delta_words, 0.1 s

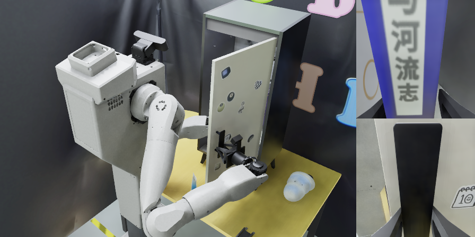R 187 951 1166, -60 6 80, 80 0 60, 31. L 372 1013 1529, 87 1 49, 49 -1 -87, 53. Camera 1461, 0 56 83, 100 0 0

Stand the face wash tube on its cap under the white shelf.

R left 2 down 4 near 3 ccw 1 tipright 1 close 31 L left 10 near 3 ccw 1 tipright 1 open 1
